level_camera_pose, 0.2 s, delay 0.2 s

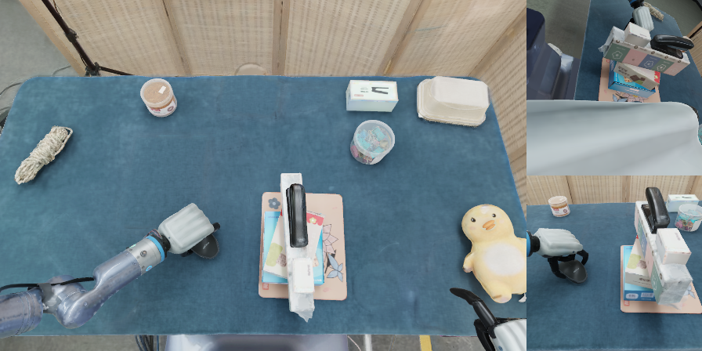R 314 611 -32, -76 59 27, 1 -40 92, 104, tips -34 66 138, -40 155 144, -43 71 94, -50 77 71, -59 81 52. L -155 818 146, 8 99 -8, 70 0 71, 55, tips -12 85 129, -1 129 152, 13 75 101, 26 80 83, 41 83 71. Camera 836, 0 93 36, 100 1 0
R578653242424559527501460592104t500500500i500500500m500500500r500500500l500500500 L461704287508599492570500571055t500500500i500500500m500500500r500500500l500500500

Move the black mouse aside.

L464694292509599492563500578035
